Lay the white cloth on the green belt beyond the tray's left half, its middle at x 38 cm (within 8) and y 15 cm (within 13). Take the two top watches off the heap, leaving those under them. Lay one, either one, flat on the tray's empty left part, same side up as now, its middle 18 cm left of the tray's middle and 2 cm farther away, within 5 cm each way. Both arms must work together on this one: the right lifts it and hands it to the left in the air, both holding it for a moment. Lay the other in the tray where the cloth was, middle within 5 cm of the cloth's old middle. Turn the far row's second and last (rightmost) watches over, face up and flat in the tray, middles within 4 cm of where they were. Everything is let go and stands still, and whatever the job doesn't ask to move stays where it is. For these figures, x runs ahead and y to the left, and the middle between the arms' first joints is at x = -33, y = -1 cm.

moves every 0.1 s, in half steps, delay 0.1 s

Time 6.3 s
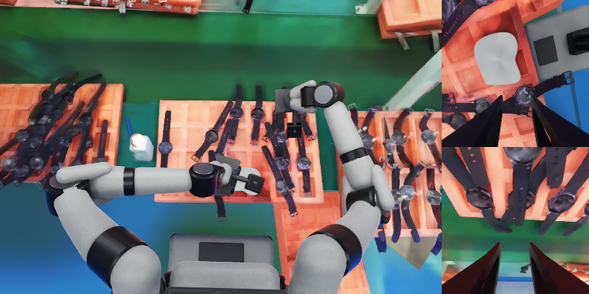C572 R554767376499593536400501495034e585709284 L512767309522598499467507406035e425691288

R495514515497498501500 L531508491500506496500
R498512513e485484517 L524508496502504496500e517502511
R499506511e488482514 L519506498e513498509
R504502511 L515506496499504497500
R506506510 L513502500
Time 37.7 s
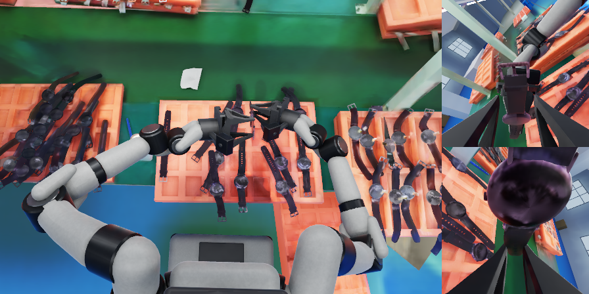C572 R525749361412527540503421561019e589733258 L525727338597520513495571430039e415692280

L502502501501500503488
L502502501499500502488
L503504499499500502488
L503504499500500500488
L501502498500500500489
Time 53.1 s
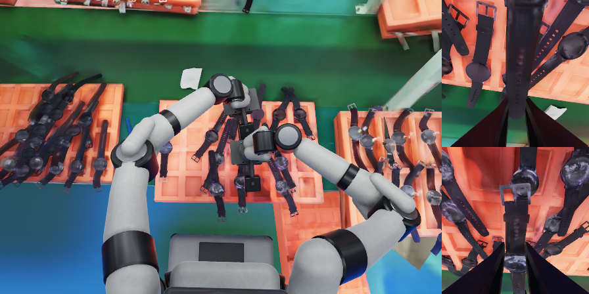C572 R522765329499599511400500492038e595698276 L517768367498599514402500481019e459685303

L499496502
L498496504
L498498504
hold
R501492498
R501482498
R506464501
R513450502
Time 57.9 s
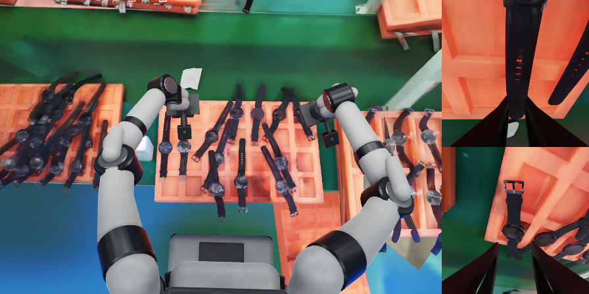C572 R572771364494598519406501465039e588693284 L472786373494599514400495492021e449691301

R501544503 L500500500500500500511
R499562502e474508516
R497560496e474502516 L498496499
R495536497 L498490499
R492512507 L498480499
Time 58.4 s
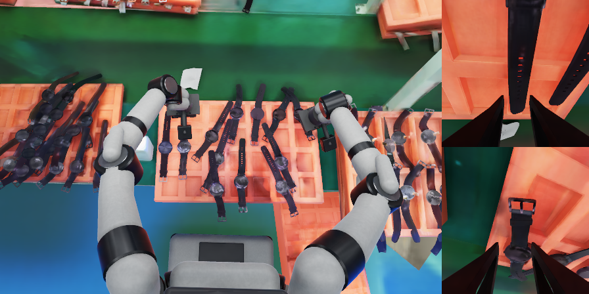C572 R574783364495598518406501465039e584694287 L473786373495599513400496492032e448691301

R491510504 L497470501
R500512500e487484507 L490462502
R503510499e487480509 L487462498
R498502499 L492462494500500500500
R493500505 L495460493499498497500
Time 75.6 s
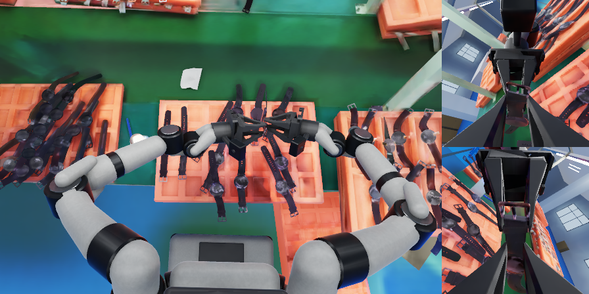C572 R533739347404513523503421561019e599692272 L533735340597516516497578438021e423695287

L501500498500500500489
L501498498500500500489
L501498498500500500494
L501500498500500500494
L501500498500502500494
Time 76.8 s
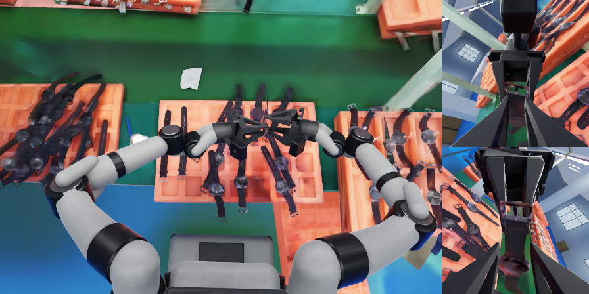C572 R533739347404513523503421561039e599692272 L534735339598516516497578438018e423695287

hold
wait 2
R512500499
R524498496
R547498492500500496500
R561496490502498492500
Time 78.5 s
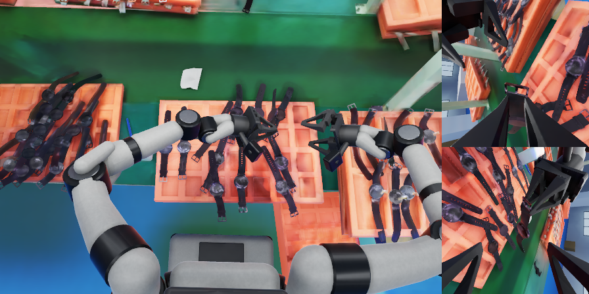C572 R563738338422558525455421542079e606672258 L543747343587549506456582463018e435692295

R558486487516496463500 L528534512521514530500
R557486488516496463500 L529532514521514530500
R557484488516496463500 L529528514521514529500
R559486485516496463500 L529528514521514529500
R558484487516496463500 L529530514521514530500
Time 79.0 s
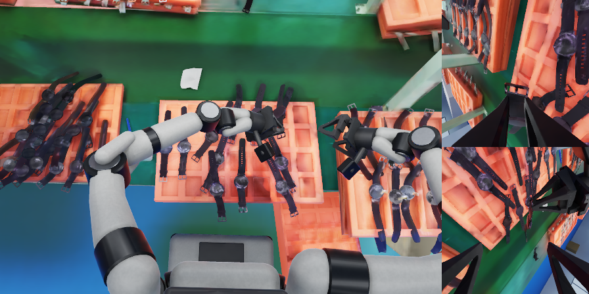C572 R577736335442575531430435529079e606663248 L548756346571570506432571484018e446690299

R557486484516496463500 L530530513521514530500
R555488483516496463500 L530528511521516529500
R555486483515496465500 L530528511521516529500
R545488487512498472500 L530528513521514530500
R533488492510498480500 L531528509519516530500
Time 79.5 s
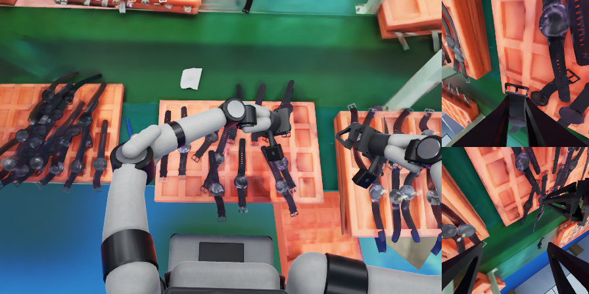C572 R590734331465585540413455520079e605657240 L554764350551585513414551504018e460688302

R516494495505498489500 L532528507519516530500
R506496496 L531528509521516530500
L531528509521516529500
R503496499 L531526509521516529500
R504496500 L530528506518516527500
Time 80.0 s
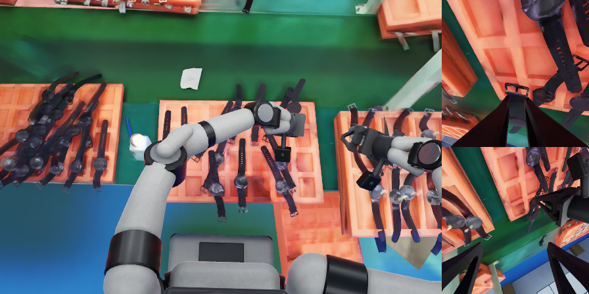C572 R591733331468585541411458518079e605655238 L559771355529592524406524523018e477688301

R504496500 L531530504516514526500
L525540499512510517500
L521544495506506510500
L513544493
L510536494
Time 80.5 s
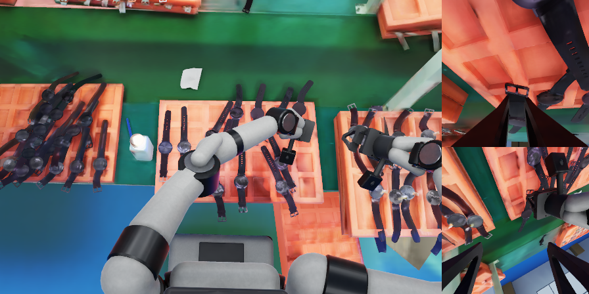C572 R592733331469585541411458518079e605655237 L562782356515594532405505531018e492691298

L514520494
L513508496e497514501
L512502495500502496515e491510504
L506500496499502497515
L499502502498500499511
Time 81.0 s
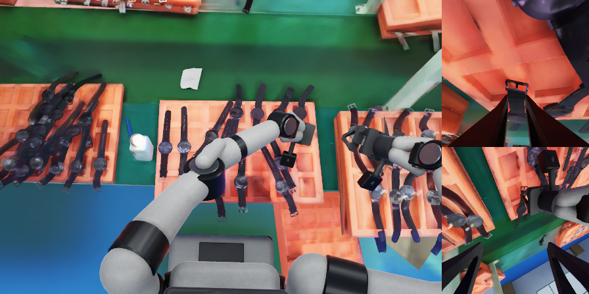C572 R592733331469585541411459518079e605655237 L564784355518593531406507532031e494694296

hold
L504498500e495502502
L506498496e493502501
L503484499
L496468503
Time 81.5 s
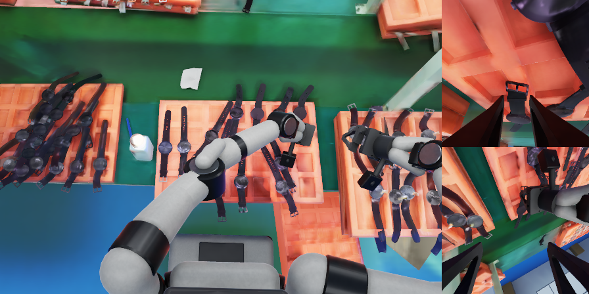C572 R592733331469585541411459518079e605655237 L565784354519594529406509532031e492693297

L486444502504500502539
L476434499504500502539
L469438504503498504525
L466448510503496504506
L470460505
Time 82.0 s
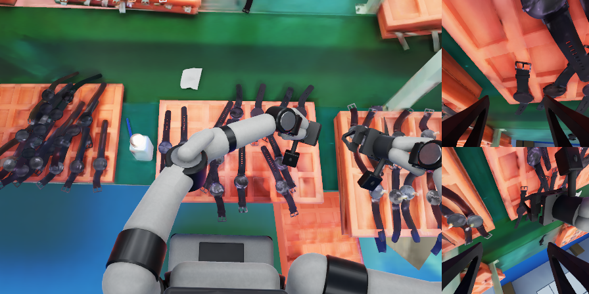C572 R592733331469585541411459518079e605655237 L563769352520594529406510532069e483687300

L475468501
L482474500
L484480501
L483484503
L486488502
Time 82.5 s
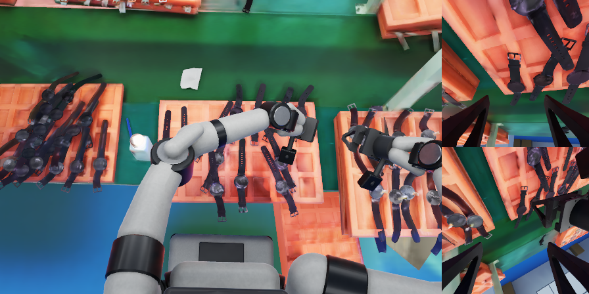C572 R592733331469585541411459518079e605655237 L560763351520594529406509533069e478683302

L487490503
L488492501
L491490500
L488490501
L490492502
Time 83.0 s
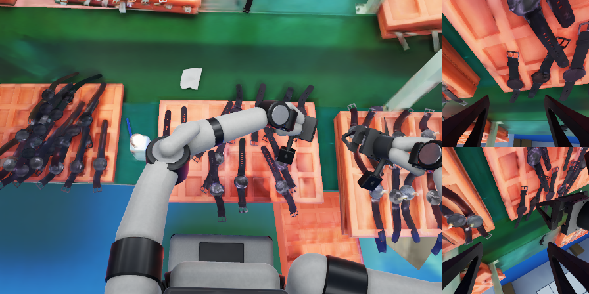C572 R592733331469585541411459518079e605655237 L559760351519594529406509533069e476681302

L491496504
L492500503
L494500504
L494500504
L495500502
L495500502
hold
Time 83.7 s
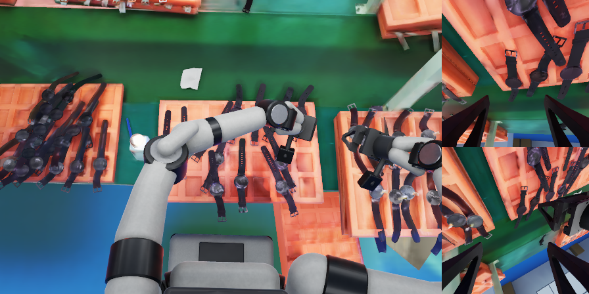C572 R592733331469585541411459518079e605655237 L558760351519594530406509532069e475680302

hold
hold
hold
hold
hold
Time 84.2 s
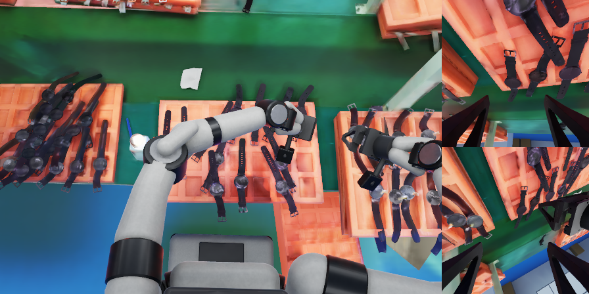C572 R592733331469585541411459518079e605655237 L558760351518594530406508532069e475680302

hold
hold
hold
hold
hold
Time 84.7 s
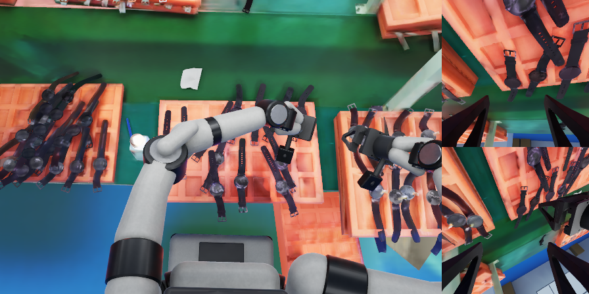C572 R592733331469585541411459518079e605655237 L558760351518594530406508532069e475680302

hold
hold
hold
hold
hold
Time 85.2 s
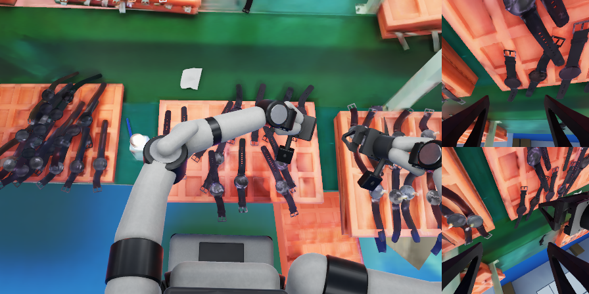C572 R592733331469585541411459518079e605655237 L558760351518594530406508532069e475680302

done
